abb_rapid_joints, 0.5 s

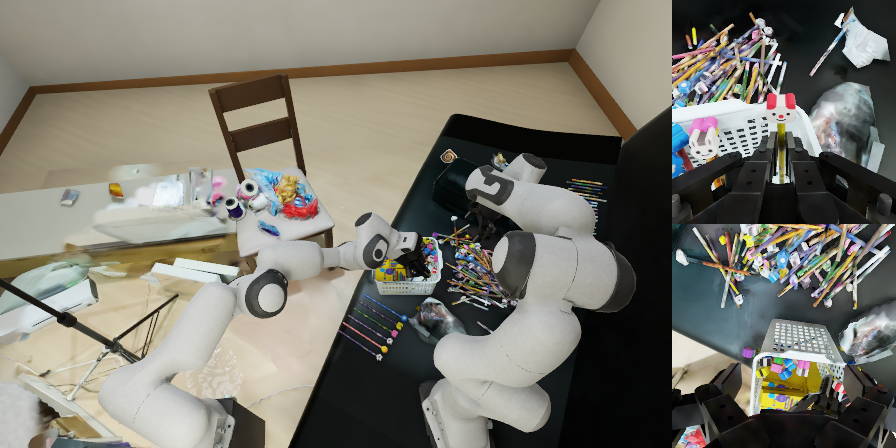R joints -43 9 22 -127 12 129 15, 501 -519 303, 0 24 -97, -100 -2 0, 85. L joints -29 82 -47 -55 -1 144 34, 423 -371 156, -30 -67 -68, -92 38 3, 7. Camera -155 -43 1369, 56 -2 -83, -7 -100 -3
T_ROB_R: MoveAbsJ [-42.9,9.1,22.0,-126.9,12.4,129.5,14.8], vmax, fine, tool0;
T_ROB_R: g_MoveTo 84.9;
T_ROB_L: MoveAbsJ [-29.0,82.2,-46.8,-55.4,-0.8,143.5,34.2], vmax, fine, tool0;
T_ROB_L: g_MoveTo 6.8;

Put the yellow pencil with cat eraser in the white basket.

T_ROB_R: g_MoveTo 84.7;
T_ROB_L: MoveAbsJ [-30.1,84.4,-46.5,-52.4,-0.9,142.9,35.2], vmax, fine, tool0;
T_ROB_L: g_MoveTo 17.8;
